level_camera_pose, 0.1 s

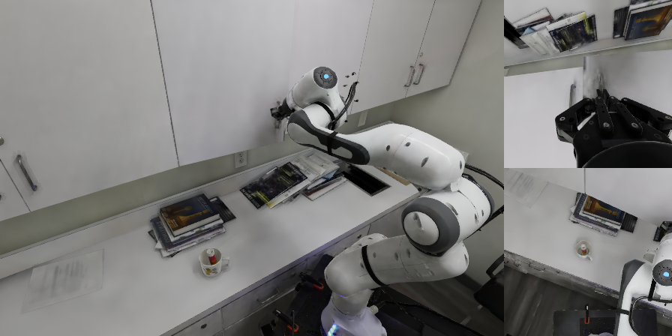R 108 451 1014, -25 66 71, -95 -1 -32, 9. Camera 1056, 0 56 83, 100 0 0
R527613503475566571405499468009

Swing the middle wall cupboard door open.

R532613487479567571404500472000
